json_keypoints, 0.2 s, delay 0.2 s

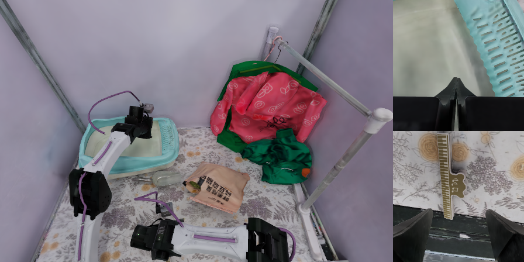R 108 40 85, 34 6 -94, 18 -98 0, 70. L 599 158 155, 73 -18 -66, -24 -97 0, 0. Camera -54 -48 873, 67 -3 -74, -5 -100 -1
{"right": {"points": [66.9, 32.3, 197.5, 100.1, 84.1, 85.1, 116.0, -4.3, 84.9]}, "left": {"points": [511.9, 178.9, 234.3, 596.6, 147.9, 154.5, 601.4, 167.3, 154.5]}}

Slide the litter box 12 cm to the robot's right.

{"right": {"points": [64.2, 37.3, 196.3, 95.7, 87.9, 82.9, 112.9, 0.0, 83.9]}, "left": {"points": [512.1, 177.8, 232.6, 596.6, 146.8, 152.6, 601.4, 166.6, 152.6]}}
